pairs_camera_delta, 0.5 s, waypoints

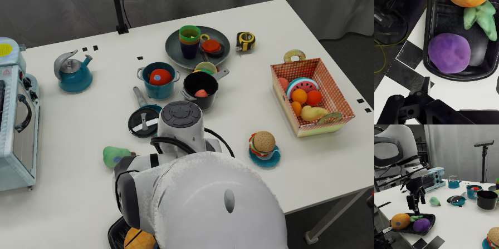R -16 171 858, -1 56 83, -79 -51 33, 87. Camera 926, 0 -57 -82

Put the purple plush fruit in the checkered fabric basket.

position x=-4 y=+12 z=-12 rotation rx=-1.2 ry=+0.5 rz=-0.3 grip=-1
